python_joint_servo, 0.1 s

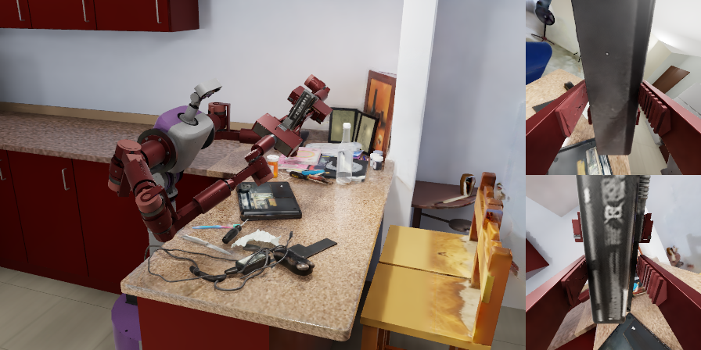R joints 9 48 33 -104 146 29 -26, 499 -40 359, 14 98 14, 85 -5 -53, 51. L joints -26 81 -47 -71 -119 62 2, 522 -23 393, -9 -99 -9, -84 3 54, 51. Camera 983 -1678 778, -32 88 -34, 94 34 0
right.servo_j([0.160, 0.830, 0.583, -1.814, 2.541, 0.508, -0.452])
right.gripper.move(0.051)
left.servo_j([-0.455, 1.407, -0.823, -1.248, -2.072, 1.074, 0.036])
left.gripper.move(0.051)

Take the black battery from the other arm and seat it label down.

right.servo_j([0.160, 0.829, 0.583, -1.816, 2.541, 0.507, -0.451])
right.gripper.move(0.072)
left.servo_j([-0.456, 1.407, -0.822, -1.248, -2.072, 1.074, 0.036])
left.gripper.move(0.009)
